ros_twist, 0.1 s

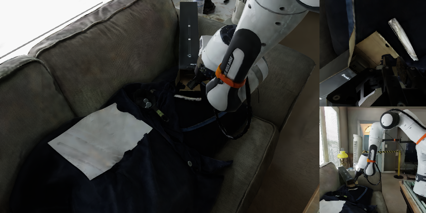R 602 -198 174, 41 -24 -88, 3 97 -25, 17. Camera 213 398 818, 46 -48 -74, -72 -69 0

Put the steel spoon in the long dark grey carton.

twist: {linear: {x: -0.048, y: 0.000, z: -0.028}, angular: {x: -0.16, y: 0.14, z: 1.05}}
gripper: {position: 0.022}
